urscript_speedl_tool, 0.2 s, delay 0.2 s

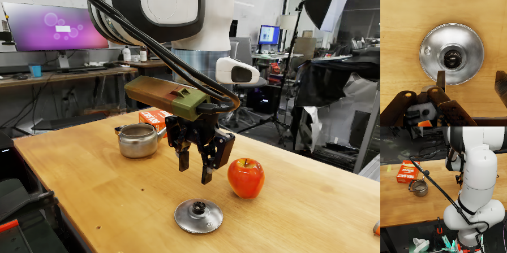R 13 236 375, -2 100 -1, -72 -1 69, 50. Camera 338, 1 36 93, 100 -2 0

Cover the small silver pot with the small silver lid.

speedl(in_tool([0.003, -0.005, 0.035, 0.00, -0.03, 0.00]), a=5)
rq_move(101)
